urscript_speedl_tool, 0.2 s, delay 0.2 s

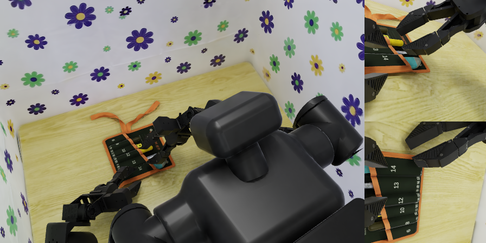R -113 1049 623, -64 76 -11, -37 -18 91, 48. L -154 1056 542, 42 52 74, 28 71 -65, 41. Camera 1108, 0 81 59, 100 0 0

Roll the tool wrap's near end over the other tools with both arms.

speedl(in_tool([0.002, -0.023, 0.008, -0.07, -0.10, -0.04]), a=5) # right
rq_move(131) # right
speedl(in_tool([-0.007, 0.004, -0.001, 0.00, 0.00, 0.00]), a=5) # left
rq_move(144) # left
